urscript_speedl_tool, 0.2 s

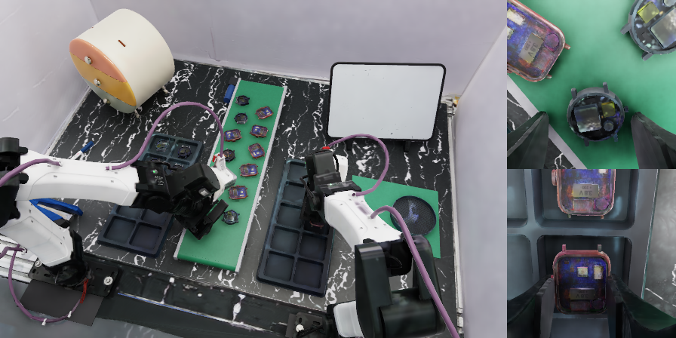R 162 849 431, 12 88 47, 97 -1 -23, 35. L -124 840 413, 32 88 34, 70 2 -72, 57. Camera 888, 0 83 55, 100 0 0

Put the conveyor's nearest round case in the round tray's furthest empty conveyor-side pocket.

speedl(in_tool([-0.002, 0.000, 0.004, 0.00, 0.00, 0.00]), a=5) # right
rq_move(191) # right
speedl(in_tool([0.003, 0.001, 0.000, 0.00, 0.00, 0.00]), a=5) # left
rq_move(94) # left
